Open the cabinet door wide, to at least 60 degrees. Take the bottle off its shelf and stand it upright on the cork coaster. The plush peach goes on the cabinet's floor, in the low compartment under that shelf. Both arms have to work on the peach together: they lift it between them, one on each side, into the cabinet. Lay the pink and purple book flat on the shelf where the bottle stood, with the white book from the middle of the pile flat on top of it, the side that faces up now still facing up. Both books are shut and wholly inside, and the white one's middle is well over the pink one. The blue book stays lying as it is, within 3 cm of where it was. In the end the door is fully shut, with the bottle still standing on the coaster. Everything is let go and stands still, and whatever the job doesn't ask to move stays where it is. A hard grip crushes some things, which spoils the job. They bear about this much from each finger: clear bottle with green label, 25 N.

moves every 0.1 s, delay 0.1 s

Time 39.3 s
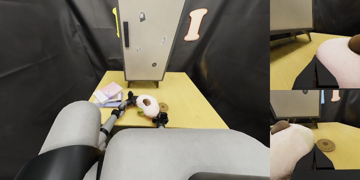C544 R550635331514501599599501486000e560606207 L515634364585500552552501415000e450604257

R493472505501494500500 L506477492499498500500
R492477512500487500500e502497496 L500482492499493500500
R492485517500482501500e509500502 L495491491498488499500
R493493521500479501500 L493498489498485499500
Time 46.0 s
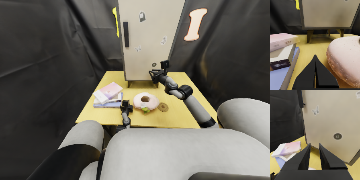C544 R528570369447502585585500553027e597596260 L489636355518500598598500482000e470611226

R486469504503501501500
R485474503502501501507e480503518
R482474504500503501507e472504522
R477465505500503502500
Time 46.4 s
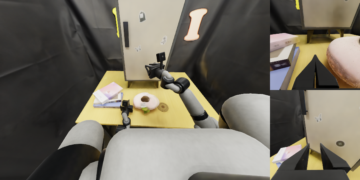C544 R522560370449502586586500551034e591596269 L489636355518500598598500482000e470611226

R486471505
R486475505501502500507e471501518
R482476505499503500507e461501521
R476466505500502502500
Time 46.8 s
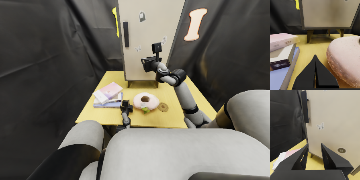C544 R516550371453501588588500547040e581596277 L489636355518500598598500482000e470611226

R486474504
R486476505501502500507e469495516
R482475506499503500507e459493517
R475466504500502502500
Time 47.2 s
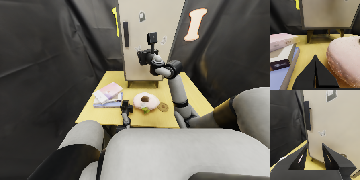C544 R509539374457501590590500543048e567594286 L489636355518500598598500482000e470611226

R484475503
R486477507501501501500
R484476512499502500500e465484515
R480471514e459480516
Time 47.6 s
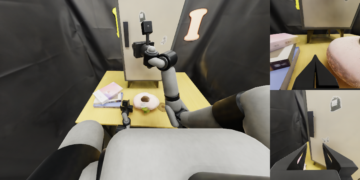C544 R504531376460501592592501540048e557590291 L489636355518500598598500482000e470611226

R478466513501499501505
R484476516501499500505
R488483516
R492485514e481487505
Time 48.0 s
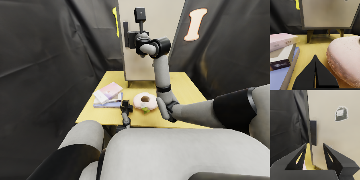C544 R498522383461501592592500539052e545582297 L489636355518500598598500482000e470611226

R491486510e478490502
R493490506
R493497507
R495497507
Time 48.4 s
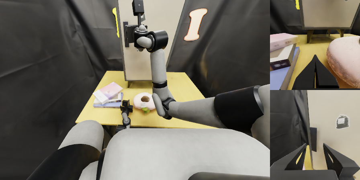C544 R496517385461499592592500539052e540579298 L489636355518500598598500482000e470611226

R495494507e488494500
R495492505e486493500
R494493505
R494498506
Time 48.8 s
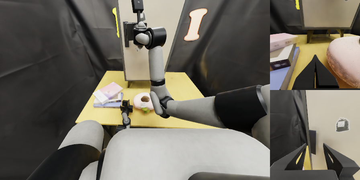C544 R495515388461499592592500539052e537577299 L489636355518500598598500482000e470611226

R496498504
R497497501
R497497500
R497497500
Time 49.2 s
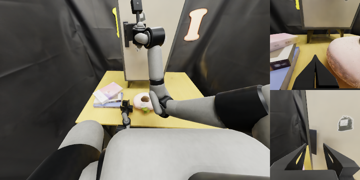C544 R494516389461500592592501539052e536577299 L489636355518500598598500482000e470611226

R498498501
R498498501
R498499501
hold
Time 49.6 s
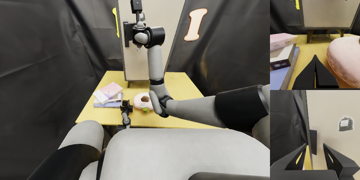C544 R494516389460501592592501540052e536576299 L489636355518500598598500482000e470611226

hold
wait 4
R498499504
R496498508
R493498517
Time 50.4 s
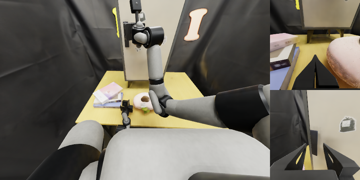C544 R493516391460501592592500540052e535575300 L489636355518500598598500482000e470611226

R490497523
R488497525
R487496524
R492496514500500501494
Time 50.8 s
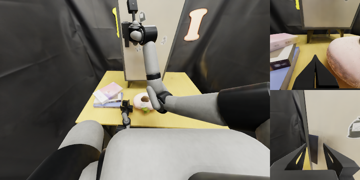C544 R489515399460501592592501540052e534571301 L489636355518500598598500482000e470611226

R497497504500500500494
R500497500500501500488
R501498500500501500488
R501499500500500500488
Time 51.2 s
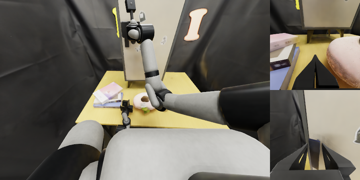C544 R487514402460501592592501540040e532569302 L489636355518500598598500482000e470611226

R501500500500500500488
R502500501500501500488
R502500501500501500488
R502500501500501500494
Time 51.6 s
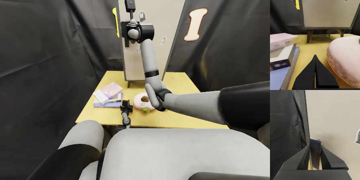C544 R487514401460500591591501540028e532568302 L489636355518500598598500482000e470611226

R502500501500501500494
R502499500500501500494
R502499500500501500504
R502499491499495500500
